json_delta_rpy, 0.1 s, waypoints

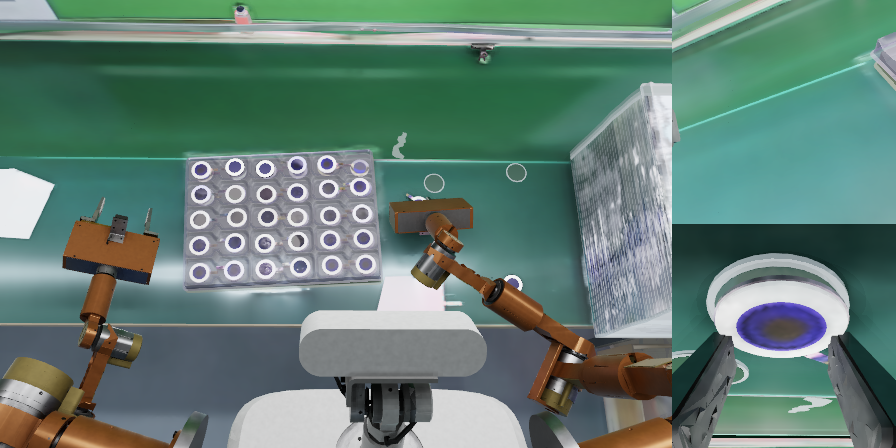R 490 -150 22, 57 4 -82, -8 100 0, 31. L 431 461 118, 93 0 -36, -12 -94 -33, 84. Camera 39 54 1214, 32 -1 -95, 0 -100 2

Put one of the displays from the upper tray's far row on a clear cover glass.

{"right": {"position": {"x": -0.9, "y": -0.3, "z": -0.3}, "rotation": {"roll": -0.4, "pitch": 0.1, "yaw": -0.5}, "grip": 0.53}, "left": {"position": {"x": 0.0, "y": 0.0, "z": 2.0}, "rotation": {"roll": 0.0, "pitch": -0.1, "yaw": 0.0}}}
